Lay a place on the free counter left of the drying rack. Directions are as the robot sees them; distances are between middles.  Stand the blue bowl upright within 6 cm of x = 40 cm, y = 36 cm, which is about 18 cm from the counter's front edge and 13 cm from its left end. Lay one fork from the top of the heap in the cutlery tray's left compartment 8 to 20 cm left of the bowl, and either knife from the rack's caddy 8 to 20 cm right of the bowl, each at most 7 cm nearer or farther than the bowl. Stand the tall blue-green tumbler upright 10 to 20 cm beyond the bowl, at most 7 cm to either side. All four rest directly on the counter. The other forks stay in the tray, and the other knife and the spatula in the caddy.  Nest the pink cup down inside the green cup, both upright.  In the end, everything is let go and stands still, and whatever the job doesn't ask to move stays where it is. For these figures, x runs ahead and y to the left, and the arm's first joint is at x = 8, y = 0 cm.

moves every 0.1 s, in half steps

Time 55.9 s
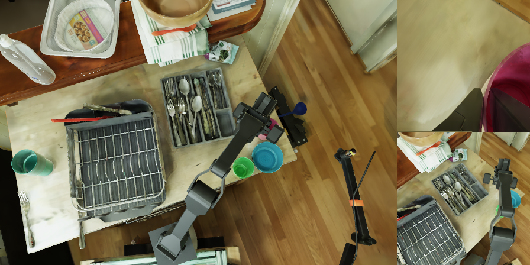C573 R567754336539586533577489437003

R458424500509492493497
R437384493514488490497
R443398493511490491497
R474452495506496496497
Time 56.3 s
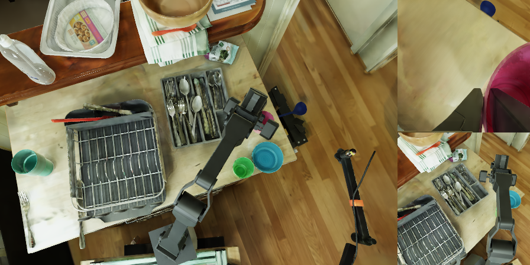C573 R557736336541581542580490441003

R494494498
R501504496
hold
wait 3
R497498490
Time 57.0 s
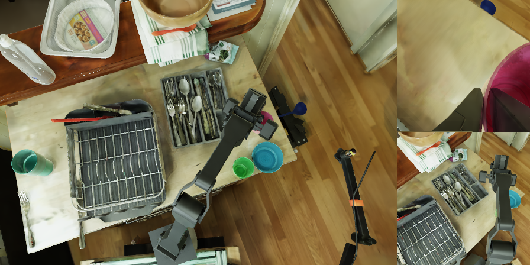C573 R556735336541581542580490441003

R488488462497502503497
R474478428496504505497
R461474398494506504497
R450482381494506506497
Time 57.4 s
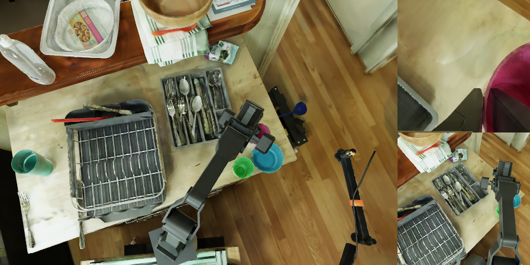C573 R550731320540583538579490440003

R445490377494506506497
R448498387494504506497
R456506408496504505497
R471506443
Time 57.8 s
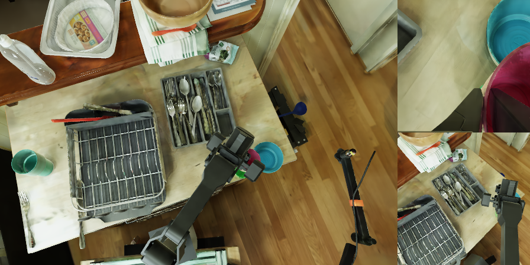C573 R541730300538586534577491437003

R489504477
R498500495
hold
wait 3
R505522504497500501497
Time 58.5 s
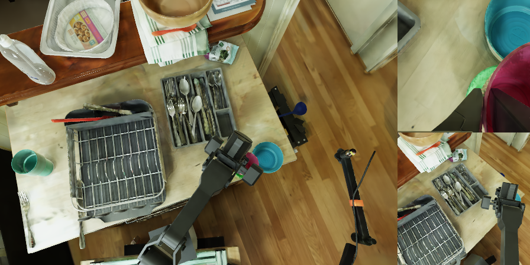C573 R540730298538586534577491437003

R508572507
R508610507496500499497
R504596501
R503544499
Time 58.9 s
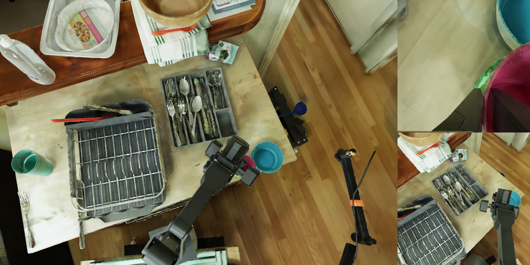C573 R541747299538587533577490437003

R500508500
hold
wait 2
R500502500500500500525
R501502503500500500525
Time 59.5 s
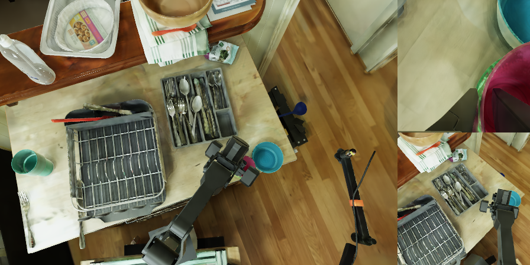C573 R541747299538587533577490437008

R500500500500500500520
R498494499
R497484497
R495476496
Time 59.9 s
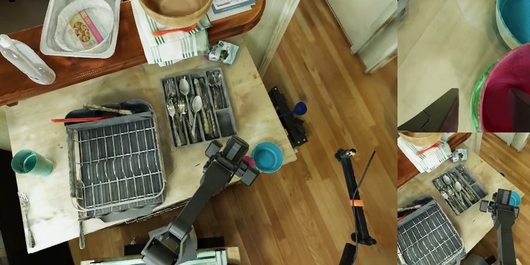C573 R541746299538586533577490437028

R493474495
R494474494
R494474494
R494472494
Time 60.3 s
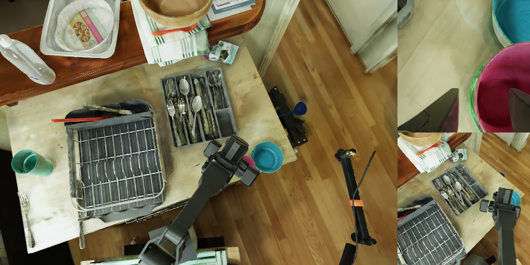C573 R539740298538586533577490438028

R497484497
R500494500
hold
hold
R504500506497502501500
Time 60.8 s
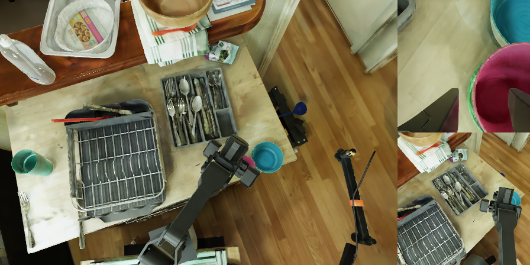C573 R539739298538586533577490437028

R517494519493502502500
R531488532491504501500
R543488540489506502500
R544494543488508504500
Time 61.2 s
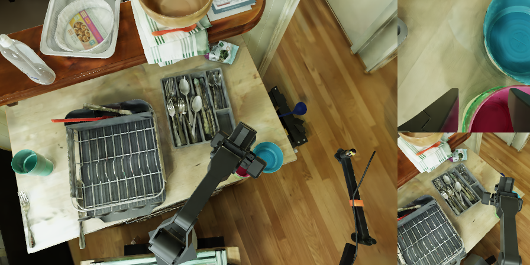C573 R546737304538589526576487436028

R538498537489506502500
R526502524491504501500
R511502510
hold
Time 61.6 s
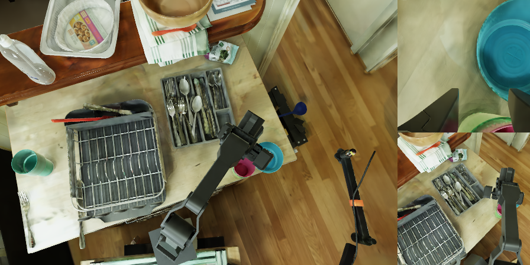C573 R550737308537591520574484435028

hold
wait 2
R506506502497502501500
R517522512491504507500
R529542521482508511500
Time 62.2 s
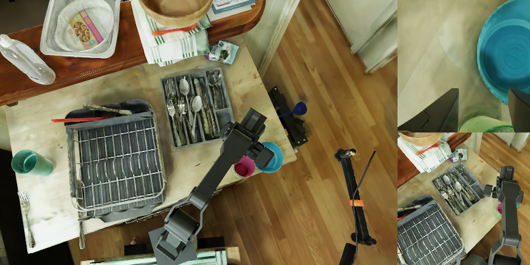C573 R552740310535592516574483434028

R536554523476510513500
R534556518477508511500
R522542510485506507500
R509518505494502504500
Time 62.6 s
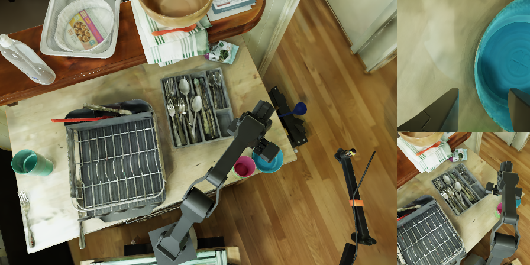C573 R558750312529596502572480433028

hold
hold
hold
hold
R510528501
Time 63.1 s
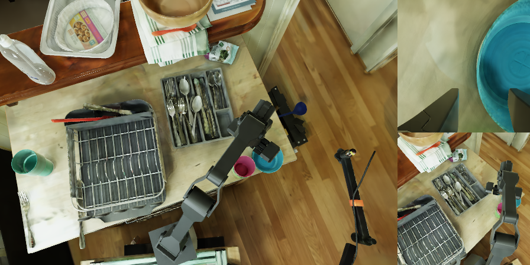C573 R558750313528596502571480433028

R527580503
R532596500
R515558499
R504512501
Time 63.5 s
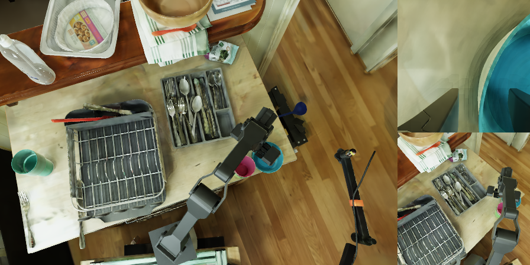C573 R562764313528596501571480433028

hold
hold
hold
hold
R500500500498500499472
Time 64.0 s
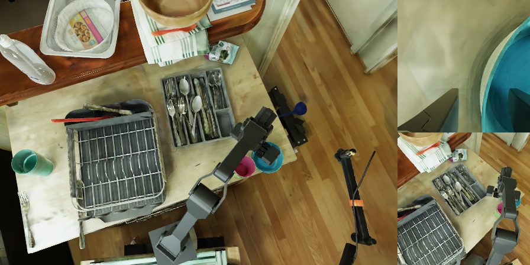C573 R562764313528596502572480433021

R502502501501500498472
R502502501501500498486
hold
hold
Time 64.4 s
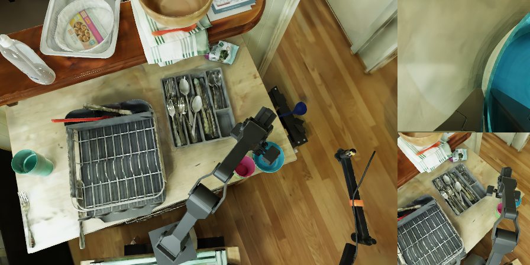C573 R562764313529596502571480433002

hold
R489434545507484486498
R450304614523454457498
R427262625530446451498
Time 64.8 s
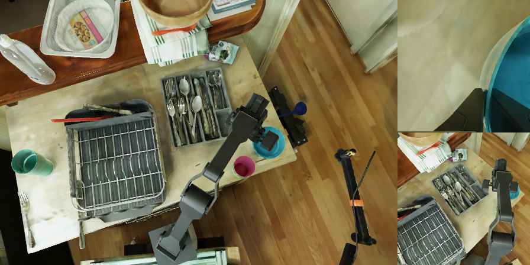C573 R556742327542589517579473445002

R451354568519470471498
R490468509503494492498
R504512495
hold
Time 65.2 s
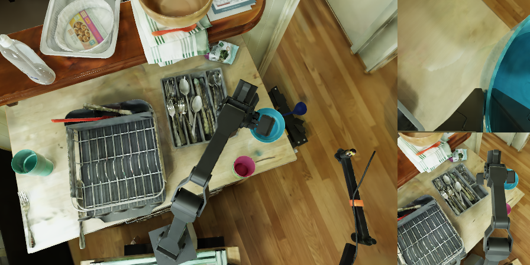C573 R553731331547585524581469450002

hold
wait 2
R492500504
R475496510500494500498
R447490524501488503498
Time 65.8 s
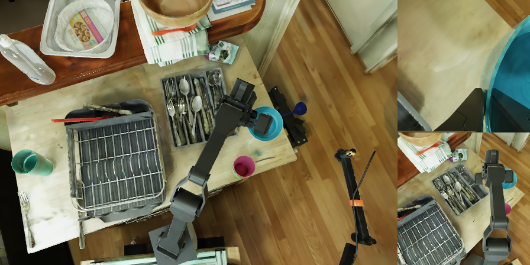C573 R550730333547584526582469453002

R420484536501480503498
R392482543502474501498
R368478545502468501498
R346476542499462502498
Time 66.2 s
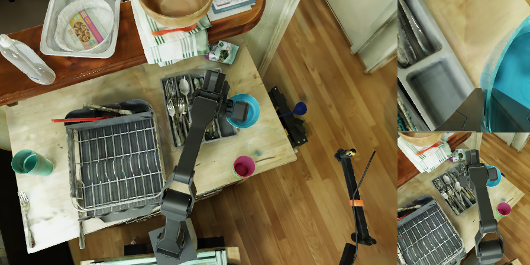C573 R527727342540585535590470469002

R328474533499458502498
R309470520501454503498
R295468505501452503498
R288468488501450503498
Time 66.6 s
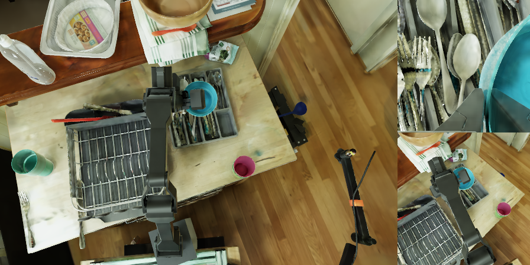C573 R494721346528585545596471495002

R285466468499448502498
R286466445499444502498
R292466423501444503498
R303468404501444503498
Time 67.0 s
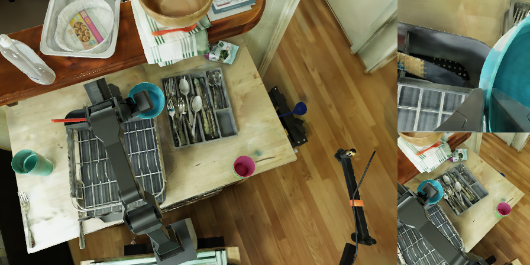C573 R446714334505585552590473535002

R321468389499446502498
R335470373497446501498
R356470365499448502498
R375472361499450502498
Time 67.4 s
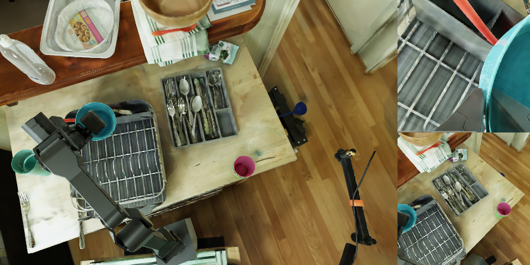C573 R414707309485585550571474566002

R395474362499452502498
R417478367497456501498
R436480374497460501498
R450484387499466502498
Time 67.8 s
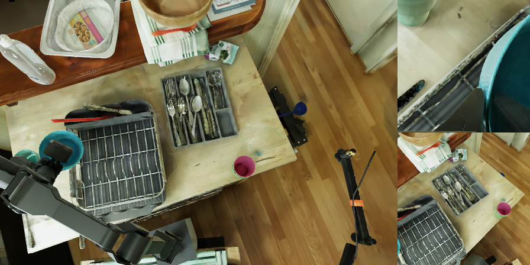C573 R397703283470586542549476584002

R464486403500472500498
R476488422500478500498
R486490442500482500498
R492494468499490502498
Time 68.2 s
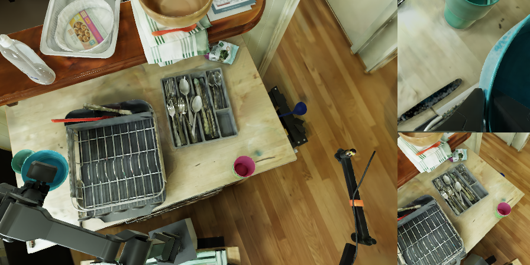C573 R392701269464586537536476590002

R498498487
hold
hold
hold
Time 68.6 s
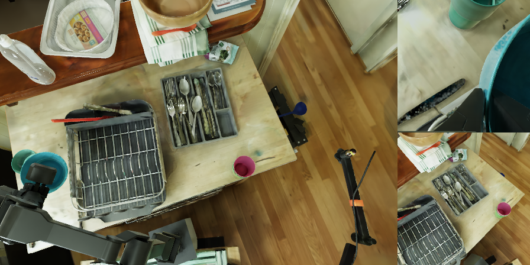C573 R392701268464585537535476590002

hold
R479524495498498495498
R433586481493494489498
R386670456488488479498
R376738429485486471498
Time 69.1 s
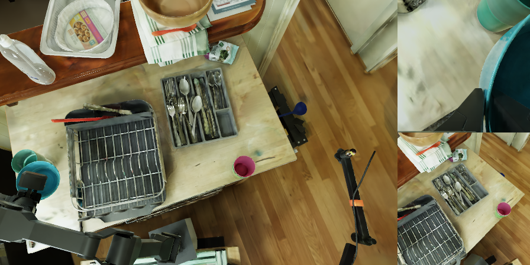C573 R381717264468589532530477593002

R402758411487486470498
R442732412490486473498
R474654440496492482498
R493564477498496493498
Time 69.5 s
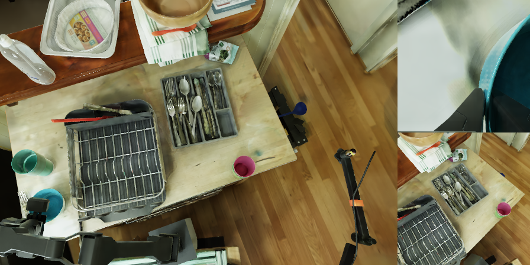C573 R367763248483596523517480596002

R499510497
hold
hold
hold
hold
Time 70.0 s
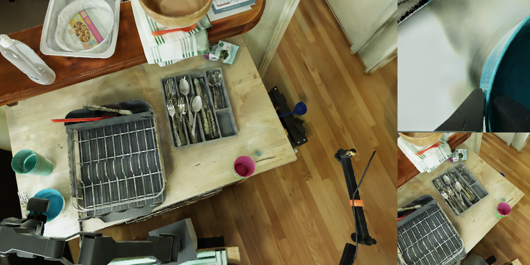C573 R367763248483596523518480596002

R501502498500500500526
R500504500500500500526
R500500500500500500521
R498494499
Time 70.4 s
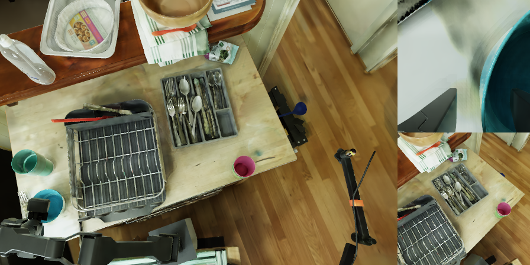C573 R367763248483596523517480596029

R501484498
R503474497
R503468497
R503470499
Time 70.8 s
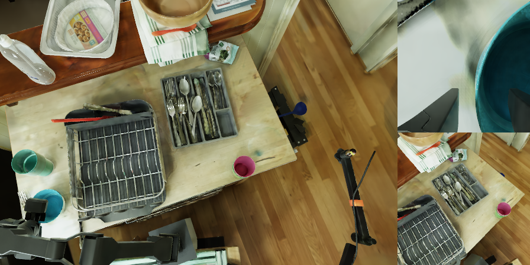C573 R368759247483596523517480597028

R501470498
R503470497
R503470497
R503470497
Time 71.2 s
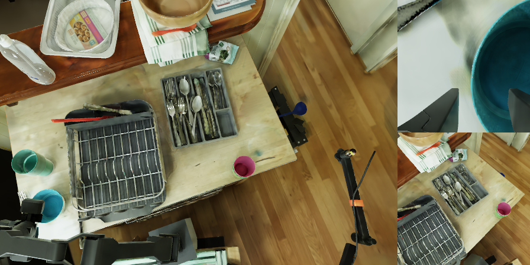C573 R368753246483596523517480597028

R503470499
R503470499
R503482499
R500494500
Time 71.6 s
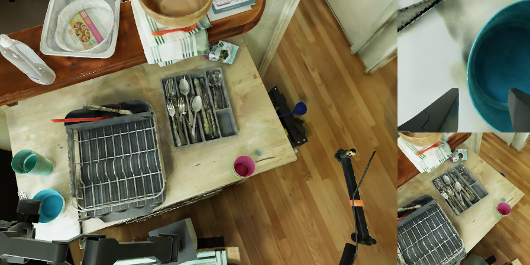C573 R369748246483596523517480597028

hold
hold
hold
hold
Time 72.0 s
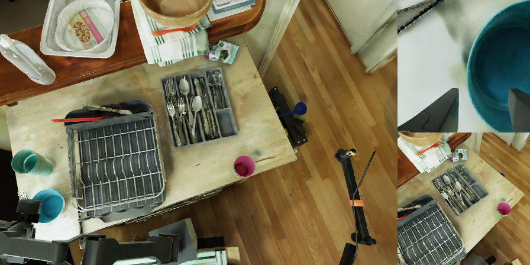C573 R368748246483596523517480597028

hold
hold
hold
hold
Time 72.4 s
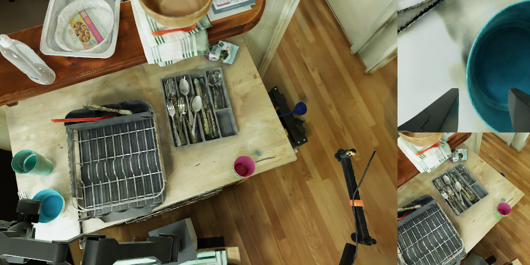C573 R368748246483596523517480597028

hold
hold
hold
hold
